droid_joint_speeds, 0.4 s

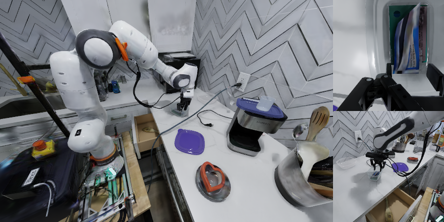R joints -11 7 16 -120 4 128 75, 558 72 42, -3 10 -99, 95 30 0, 55. Camera 157 -478 515, 35 74 -57, 90 -44 -2

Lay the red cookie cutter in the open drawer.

[-0.01, -0.03, 0.00, 0.03, 0.01, -0.06, -0.01, 0.37]
